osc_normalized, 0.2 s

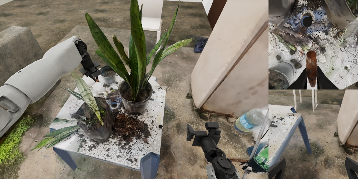R 441 -245 133, 94 -2 -35, -2 -100 0, 89. L 697 292 193, -9 -19 -98, -64 76 -9, 14. Base. Camera 157 60 743, 65 1 -76, 1 -100 0

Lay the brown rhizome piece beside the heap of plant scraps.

[0.000, 0.000, 0.000, 0.000, 0.000, 0.000, -0.99, 0.100, 0.024, -0.156, 0.112, 0.086, 0.128, 0.76, 0.000, 0.000, 0.000]
